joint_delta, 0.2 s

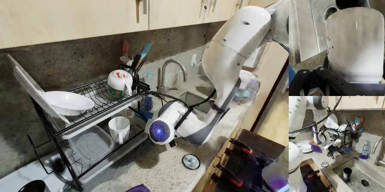R joints 10 25 19 -129 -67 120 22, 485 98 69, 25 -67 -70, -77 30 -57, 80. Camera 221 597 638, 57 -64 -52, -75 -66 -1

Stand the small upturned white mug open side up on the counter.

R506550494549482493473460
